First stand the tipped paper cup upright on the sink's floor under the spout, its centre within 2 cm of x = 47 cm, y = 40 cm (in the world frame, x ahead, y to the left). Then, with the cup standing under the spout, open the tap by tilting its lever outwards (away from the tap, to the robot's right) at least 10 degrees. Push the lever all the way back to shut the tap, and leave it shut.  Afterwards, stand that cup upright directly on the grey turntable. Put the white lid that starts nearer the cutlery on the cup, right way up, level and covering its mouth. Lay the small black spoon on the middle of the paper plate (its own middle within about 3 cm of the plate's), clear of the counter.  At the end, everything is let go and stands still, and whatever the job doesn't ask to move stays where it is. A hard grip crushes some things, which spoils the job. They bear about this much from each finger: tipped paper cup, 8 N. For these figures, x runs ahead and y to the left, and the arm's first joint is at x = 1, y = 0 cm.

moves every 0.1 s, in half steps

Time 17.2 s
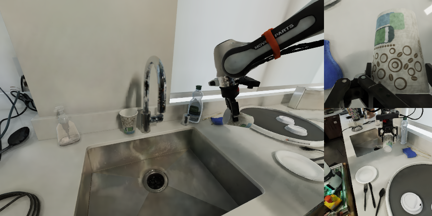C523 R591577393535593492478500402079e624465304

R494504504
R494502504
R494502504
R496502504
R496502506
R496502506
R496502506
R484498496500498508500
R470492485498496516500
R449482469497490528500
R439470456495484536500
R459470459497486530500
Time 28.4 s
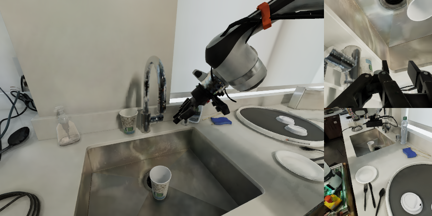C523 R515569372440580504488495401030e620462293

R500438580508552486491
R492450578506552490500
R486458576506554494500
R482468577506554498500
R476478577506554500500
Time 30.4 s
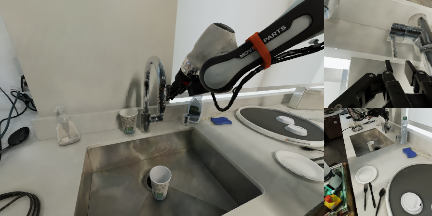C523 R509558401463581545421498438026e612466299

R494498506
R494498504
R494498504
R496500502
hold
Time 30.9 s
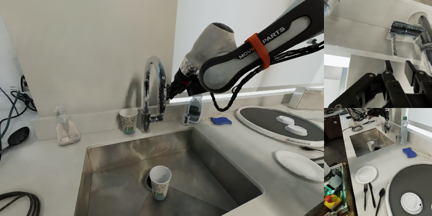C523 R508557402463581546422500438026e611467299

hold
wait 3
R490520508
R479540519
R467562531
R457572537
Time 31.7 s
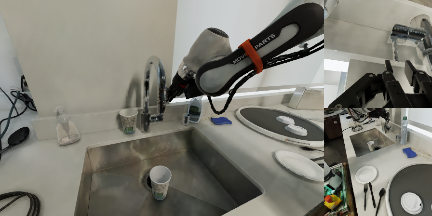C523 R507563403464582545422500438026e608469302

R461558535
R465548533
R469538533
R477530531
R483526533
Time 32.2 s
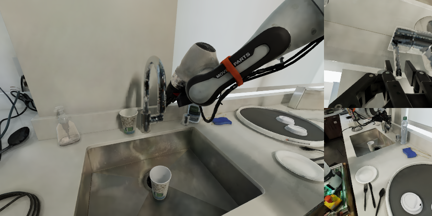C523 R502572408465582545422501438026e601474307

R493518530
R503512528
R511508524
R513508520
R513508518
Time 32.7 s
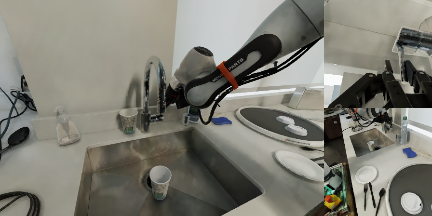C523 R502575410465582546421501438026e600476309

R515510520
R519514519
R521516521
R521514519
R519510517
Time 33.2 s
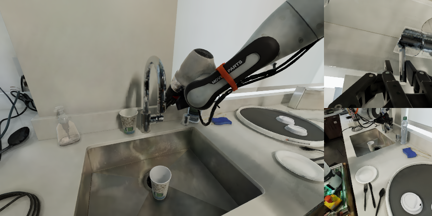C523 R503576411465582546421501438026e599477310

R516508516
R516506514
R516504514
R516504514
R514504514
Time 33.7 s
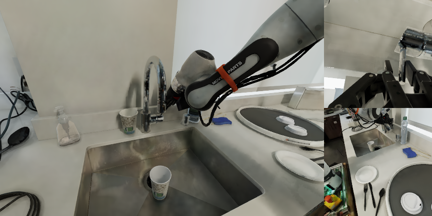C523 R503577411464581546422500438026e600477311

R514502512
R510498510
R510496508
R510496508
R508496508
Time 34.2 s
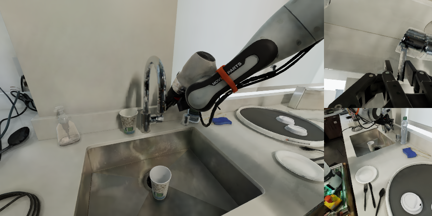C523 R504578412463581546422500437026e600477311

R508496508
R508496508
R508496508
R508496508
R508496508
R508496508
R508496508
R510498510
R512502510
R512502510
R512500510
R510498508
R510498508
R510498508
R510498508
R508496508
R508496508
R508496508
R508496508
R508496508
R508496508
R508496508
R504496500
R500498492
R494492488
R488488484
R481482481
R473478477
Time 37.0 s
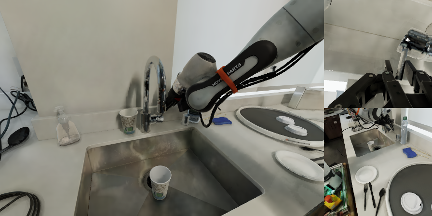C523 R504578412463581546422500437026e600478312

R469474473
R465474469
R467478467
R469480465
R465480465
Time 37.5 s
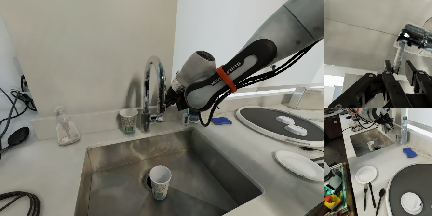C523 R502576412463580547422500437026e599478311

R463478463
R459478461
R461478461
R461480461
R463482463
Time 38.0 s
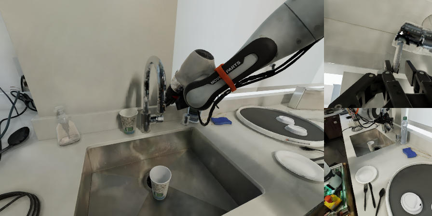C523 R502575412463580547422500437026e599477310

R465484463
R467484463
R467484463
R469488465
R479496471
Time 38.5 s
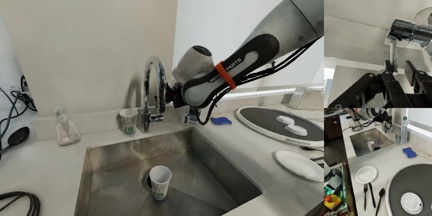C523 R498573410463580547422500437026e598477309

R493508480
R498510486
R498510486
R498510486
R498510486
R498510486
R498510486
R498510486
R498510486
R498510486
R498510486
R504510492498500500512
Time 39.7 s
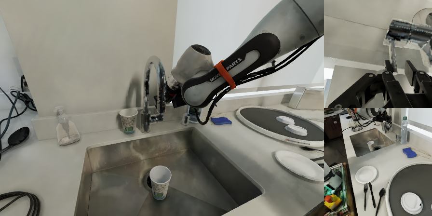C523 R498572409463580547422501438026e598477308

R510508498498500500512
R520502499498500500509
R534496509
R548472495
R557446478
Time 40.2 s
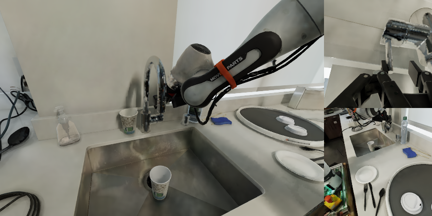C523 R497571408463580547422500438038e599476307

R569440454498488498540
R576442434496474496540
R570464440496474496540
R572482438498466496537
R570498438498458494528
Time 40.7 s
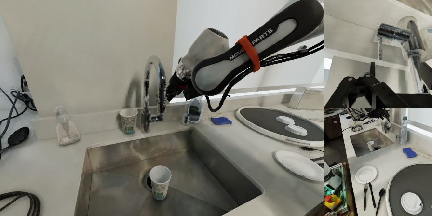C523 R502562398458581541429499429069e609468302

R570508432498450494519
R570508432500446496510
R570510432502446496500
R568512432504446498500
R564520432504446502500
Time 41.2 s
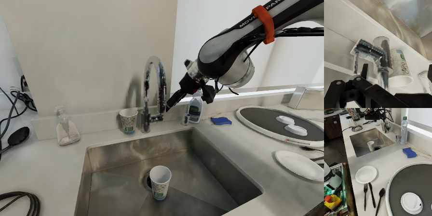C523 R508563382448583520460497409088e617464297

R560528432504446504500
R554542436504448510500
R548554439504450514500
R541544465504466512500
R535550471504470514500
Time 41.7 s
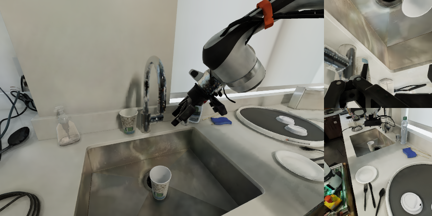C523 R511571367439579500491493401088e619462294

R529558471504470516500
R525558477504474516500
R523570477503474518500
R519578477501472520500
R518572483501476520500
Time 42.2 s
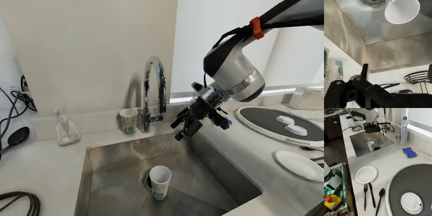C523 R512580356432572486512492401088e618464297

R516580488501474520500
R512586490501472522500
R510578498501476520500
R504584504499476522500
R496588512499476526500
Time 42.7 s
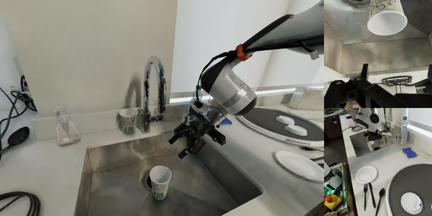C523 R512593347430565469533491406088e615469308

R495580518499480524500
R495584526501484522500
R497580530501488518500
R499574530502490516500
R501566532502492512500
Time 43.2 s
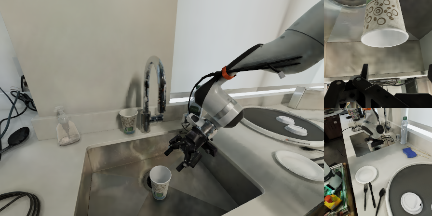C523 R510605345429557459545492411088e612477321

R505554534502494510500
R507546536504498508500
R509540536504500506500
R511536534506502504500
R513534534506502504500
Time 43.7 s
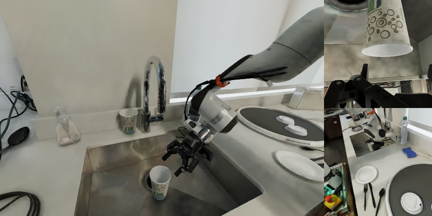C523 R508611344429554455549493413088e611483326

R513534534506504504500
R515536534506504502500
R515534534506504502500
R515530536506504502500
R515526536506504502500
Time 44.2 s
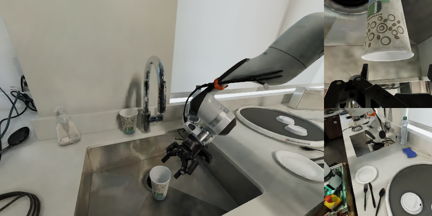C523 R508614344429553455550493414088e610485328

R515522536506506502500
R517520536506506502500
R517518536506504500500
R517518536506504500500
R515516532506504500500
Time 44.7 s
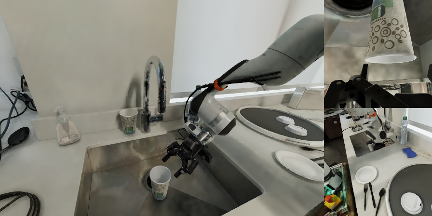C523 R509615347428554456549494413088e610486329

R511514522
R506510510
hold
R498498496
R496496496
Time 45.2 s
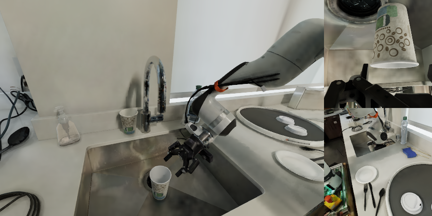C523 R511617349427554457548495412088e611487331

R496496496
R498496496
R500496496
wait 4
R498520496
R494544492
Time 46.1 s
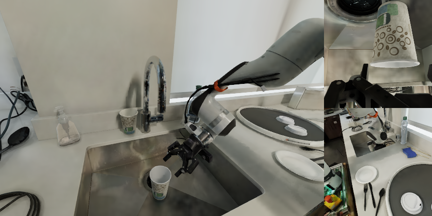C523 R510617349428554458548496412088e610488331

R484564486
R473580481
R459574479
R449562481
R448548486
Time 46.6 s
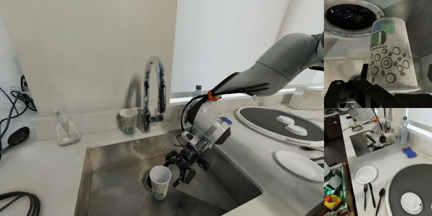C523 R507628344429555456549494413088e607494335

R448538488500504504500
R460528495500504504500
R472520501500504504500
R482514505502504504491
R488510506502504504491
